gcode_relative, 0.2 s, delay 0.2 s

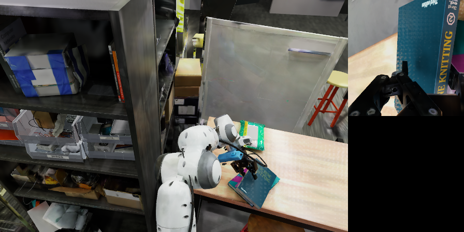R 448 -425 78, -61 -38 -69, 48 52 -71, 55. Camera -140 39 1052, 75 -9 -66, -12 -99 0

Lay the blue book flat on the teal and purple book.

G91 G1 X11.4 Y12.4 Z1.9 A0.1 B0.1 C0.0 S61.4
